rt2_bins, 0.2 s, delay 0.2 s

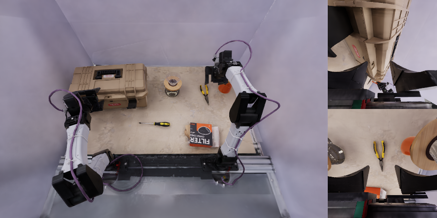R 481 -309 133, 51 1 -86, 0 -100 -1, 83. L 328 360 210, 86 14 -50, 49 8 87, 70. Camera -110 11 854, 48 -1 -88, 0 -100 1

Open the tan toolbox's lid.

0 130 129 121 128 129 129 5 128 128 126 128 129 129 51
